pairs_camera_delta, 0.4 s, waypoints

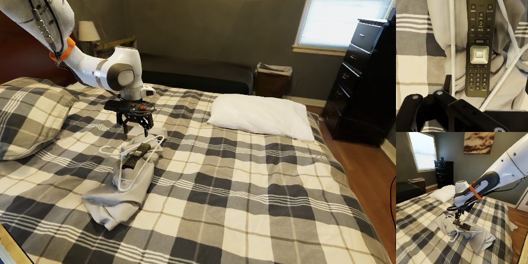R -261 13 867, -5 87 48, -98 -14 14, 88. Camera 660, 4 -84 -53

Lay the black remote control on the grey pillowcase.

position x=+0 y=-1 z=-10 rotation rx=-0.7 ry=-0.4 rz=+0.1 grip=+1
